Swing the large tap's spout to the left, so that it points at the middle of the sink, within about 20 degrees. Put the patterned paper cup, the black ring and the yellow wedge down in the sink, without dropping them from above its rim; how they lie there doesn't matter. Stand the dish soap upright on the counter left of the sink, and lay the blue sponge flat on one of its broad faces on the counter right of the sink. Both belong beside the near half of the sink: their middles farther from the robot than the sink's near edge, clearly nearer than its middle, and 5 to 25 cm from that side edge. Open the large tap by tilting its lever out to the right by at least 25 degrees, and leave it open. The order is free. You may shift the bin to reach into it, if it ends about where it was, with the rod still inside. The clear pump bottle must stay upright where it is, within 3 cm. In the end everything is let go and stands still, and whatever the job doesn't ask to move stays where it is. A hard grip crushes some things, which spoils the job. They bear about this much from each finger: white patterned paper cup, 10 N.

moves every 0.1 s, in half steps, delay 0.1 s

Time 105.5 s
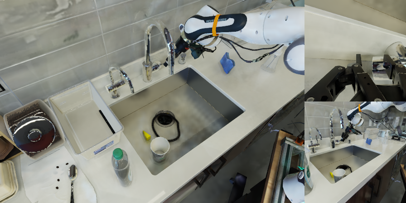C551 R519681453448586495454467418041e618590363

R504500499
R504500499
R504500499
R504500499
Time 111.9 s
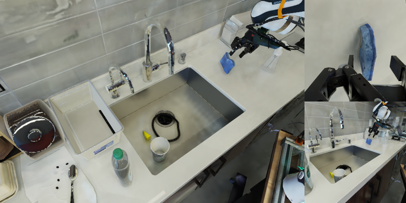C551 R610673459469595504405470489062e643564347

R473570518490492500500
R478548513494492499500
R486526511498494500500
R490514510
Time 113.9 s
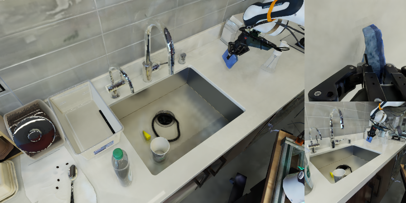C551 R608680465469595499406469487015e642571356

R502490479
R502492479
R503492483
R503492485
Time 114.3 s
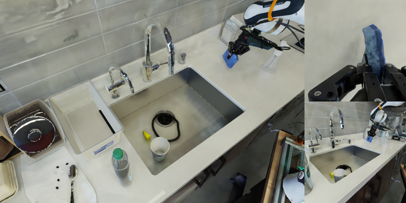C551 R608679464469595498406469486015e643571355

R504494489
R504496491
R505500493
R503502495
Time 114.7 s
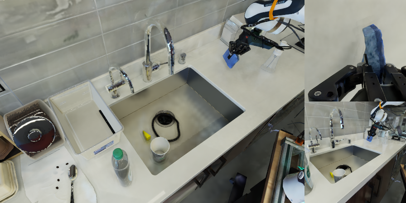C551 R608678463469595497406469486015e643570354

hold
hold
hold
R499500504
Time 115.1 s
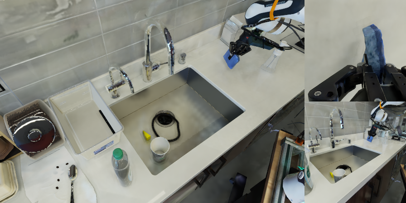C551 R608678462469595497406469487015e643570354

R499500504
R499500504
R499500504
R499500504
R499500504
R503492477506506507490
R509482449508512517490
R512476422509518525490
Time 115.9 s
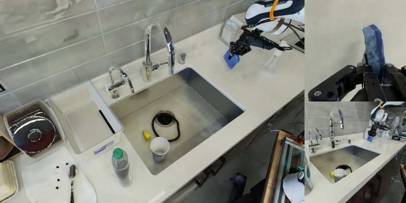C551 R608678461468595498406469488015e643568352

R518468402513520530490
R520464391517518531490
R521466387516518535490
R520470383515518540490
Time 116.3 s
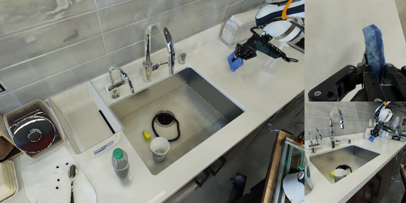C551 R610675451456589507410456498015e646561342

R525482386511520543490
R530490391510520545490
R533506399506522546490
R530516403502522547490
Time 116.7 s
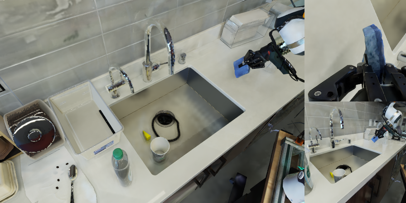C551 R613673436439578516422437506015e649554330

R522512432501514535490
R517520453502514530490
R508522472504514528490
R504522481505512525490
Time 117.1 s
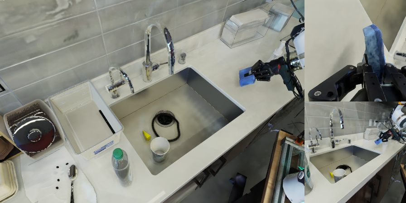C551 R618677424428566521436425516015e651553326

R502528491506508519490
R502530502505504515490
R500528508506502511490
R499524513506500509490
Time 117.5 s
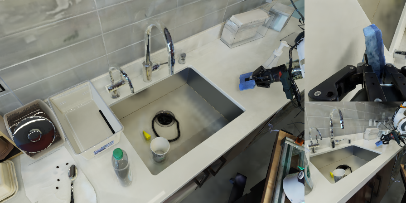C551 R618681421425561524442421519015e652553327

R499520515508500507490
R500516518508500507490
R500516520508500507490
R500514520508500507490
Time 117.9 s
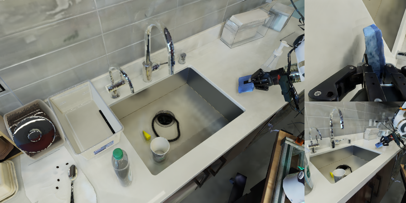C551 R618685420424561523442421520015e652554330

R501512522510502506490
R501510524510502506490
R501506524510500506490
R503502524507500505490
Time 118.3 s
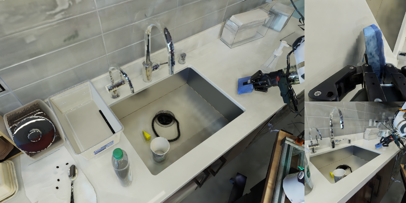C551 R618687420424560524443420520015e653555332

R503500524507500505528
R501498524507500505528
R501498524507500505528
R500500520507500505518
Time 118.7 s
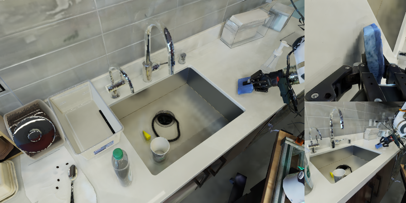C551 R618687421423560524443420518034e653555333

R501502514505500503508
R500504508
R497502503
R496498501
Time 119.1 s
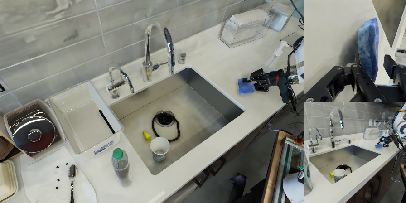C551 R619687423423558526445419517043e654556334

R496496499
R498496498
R502498498
R502498498
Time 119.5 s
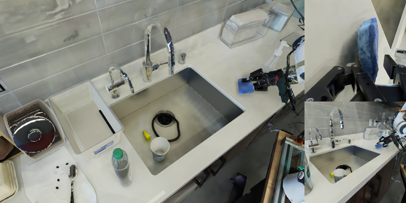C551 R618687423422558526445418516043e653556335

R502498498
R502498498
R502498498
R502498498
R502498498
R501498496
R501498496
R501498496
R501498496
R501500496
R501500496
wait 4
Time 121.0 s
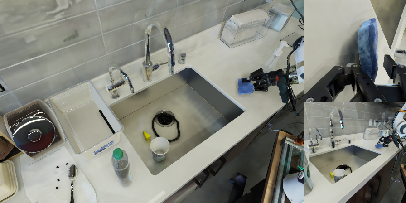C551 R618687422422558526445418516043e654556334

hold
R535476490
R569450477
R577438469500500500540
R568430463498500502540
R528424451499502504540
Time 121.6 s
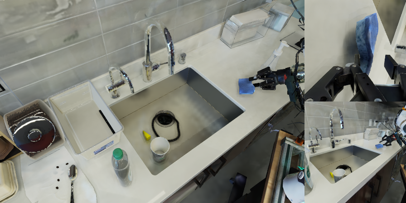C551 R627682421424559527444419517050e654554329

R494420444499502504534
R465424450498500502524
R453428461498496502515
R452442476498492500506
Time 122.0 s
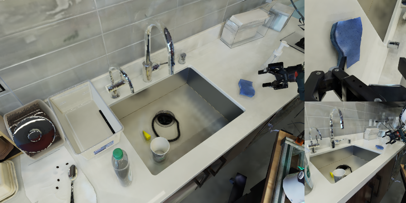C551 R629672417424558531445418519086e653550317

R458458485496488501500
R471478490496488501500
R484492491496490501500
R490498494496492501500
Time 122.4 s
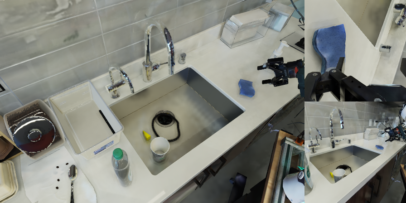C551 R624665415424558529445418517088e651549310

R490500494496494501500
R491500496496494501500
R491498496497494503500
R491498498498494502500
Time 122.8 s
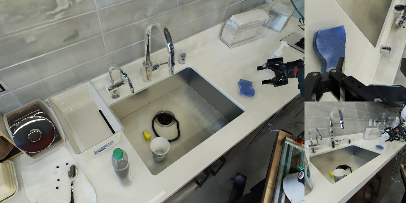C551 R623665414424558528444419517088e651549310

R494498501
R499498504
R501500506
R501500506
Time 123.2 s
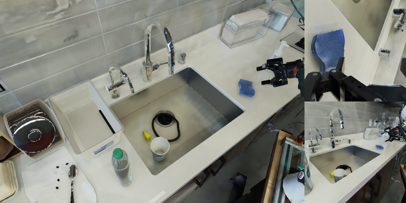C551 R622665413423558526445418517088e651549310

R501502506
R501502504
R501504504
hold
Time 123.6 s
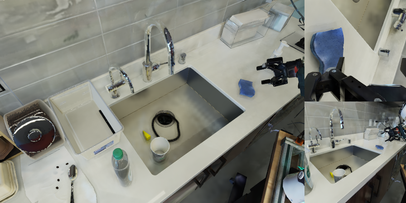C551 R622665414422558526445418516088e651549310

hold
hold
hold
hold
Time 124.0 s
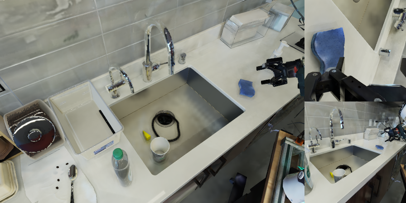C551 R622665414422558526445418517088e652549311

hold
hold
hold
hold
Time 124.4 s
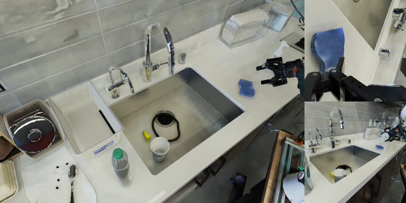C551 R622665414422558526445418517088e652549311

hold
hold
hold
hold
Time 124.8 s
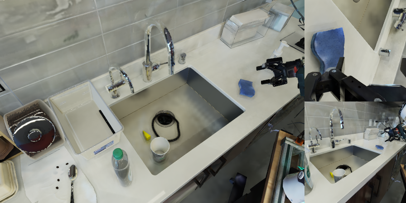C551 R622665414422558526445418517088e652549311

hold
hold
hold
hold
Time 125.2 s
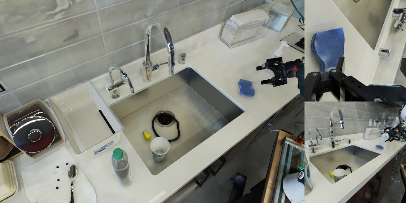C551 R622665414422558526445418517088e652549311

done
